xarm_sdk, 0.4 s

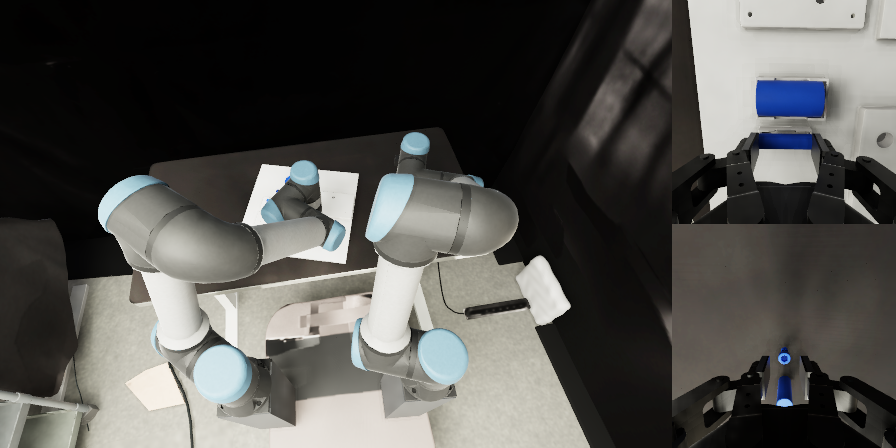R 528 -265 67, 0 0 -100, -22 -98 0, 28. L 467 43 50, 0 0 -100, 98 -21 0, 45. Camera -170 -14 1076, 53 -2 -85, -7 -100 -2
right.set_servo_cartesian([528.1, -265.4, 67.1, -179.9, -0.2, -12.8])
right.set_gripper_position(275)
left.set_servo_cartesian([466.9, 43.1, 50.2, -179.9, -0.1, 77.6])
left.set_gripper_position(455)

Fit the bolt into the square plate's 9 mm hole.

right.set_servo_cartesian([528.1, -265.5, 66.9, -179.9, -0.2, -12.9])
right.set_gripper_position(272)
left.set_servo_cartesian([467.0, 40.8, 48.6, -180.0, 0.1, 77.6])
left.set_gripper_position(57)
